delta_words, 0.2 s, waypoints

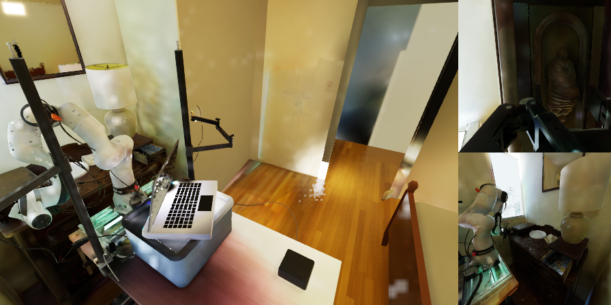R -1106 812 893, -78 25 57, 19 97 -16, 48. Camera 856, 0 47 88, 100 0 0

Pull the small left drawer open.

R left 2 down 3 away 1 tipright 2 close 1
